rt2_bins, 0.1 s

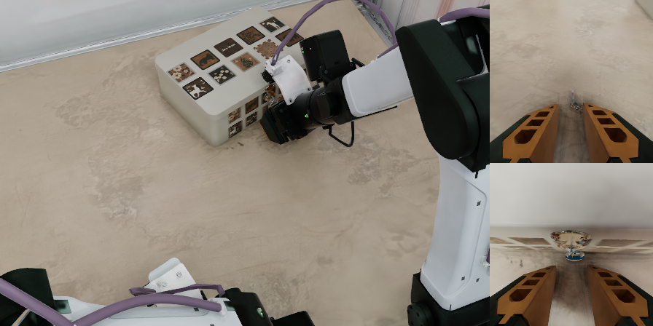R 436 -261 17, 62 25 -75, 36 -93 -2, 39. L 154 4 22, 71 27 -65, 33 -94 -2, 29. Camera -120 -12 697, 57 -19 -80, -33 -94 -1

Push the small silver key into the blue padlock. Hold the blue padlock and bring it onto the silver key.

0 130 128 126 128 128 128 150 128 128 127 128 128 129 184
